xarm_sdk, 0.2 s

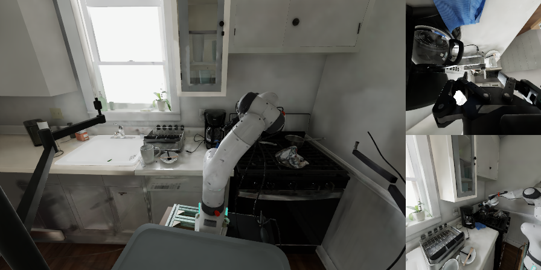R 572 21 234, 1 86 -50, -100 5 6, 88. Camera -655 -66 705, 90 17 -39, 18 -98 0
arm.set_servo_cartesian([571.9, 21.4, 234.0, 173.0, 59.5, -98.7])
arm.set_gripper_position(842)

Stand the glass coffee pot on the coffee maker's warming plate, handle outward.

arm.set_servo_cartesian([557.3, 27.2, 228.0, 169.6, 59.6, -101.5])
arm.set_gripper_position(850)
